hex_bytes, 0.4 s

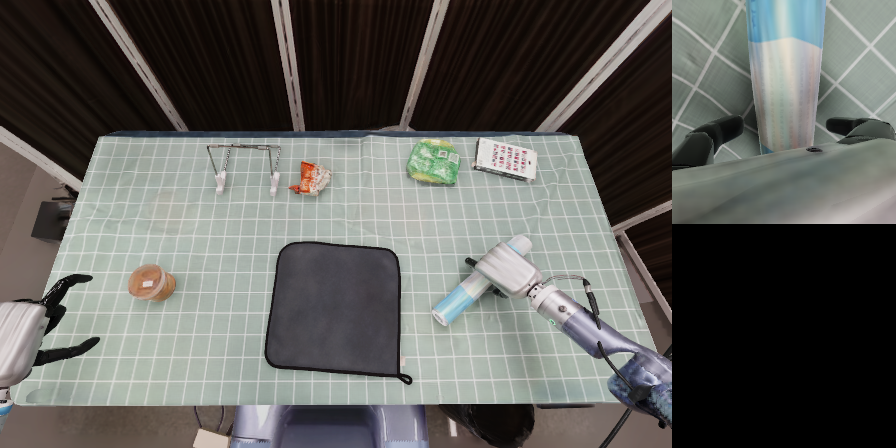R 343 724 160, 0 100 0, -62 0 79, 64, tips 3 90 124, -5 143 138, -12 84 79, -28 86 69, -45 90 61. L -406 533 64, 42 80 44, -3 -47 88, 93, tips -3 75 136, 8 154 142, 15 85 83, 32 86 77, 51 89 73. Camera 751, 0 93 38, 100 0 0

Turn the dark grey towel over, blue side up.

81381266E7FC80E80A3ED8008008008008008008008008008008008008008008007028619B68A077F7B71287FF80D7F98047EA804800800800800800800800800800
